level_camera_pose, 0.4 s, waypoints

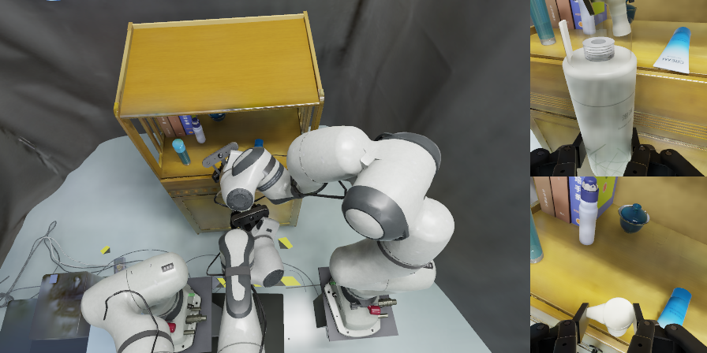R -142 985 564, -18 67 72, 87 -23 43, 50. L -97 1101 446, -30 44 85, 94 0 33, 47. Camera 1081, -1 89 46, 100 2 0
R464746391482567572587477543050 L476775361470544585594500533047

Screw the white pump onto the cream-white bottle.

R470730381474581552556469576009 L476775361470544585594500533007
